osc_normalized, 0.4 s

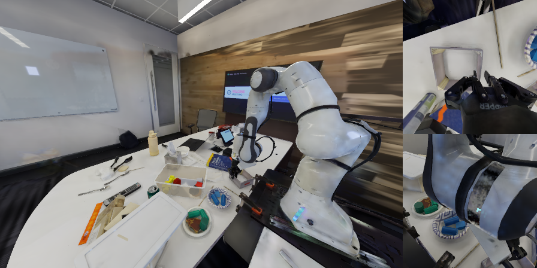R 366 -159 54, 1 0 -100, 37 93 0, 30. Camera 81 547 649, 63 -70 -34, -74 -68 3

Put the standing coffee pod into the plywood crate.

[0.201, 0.278, 0.288, 0.000, 0.002, -0.072, 0.32]
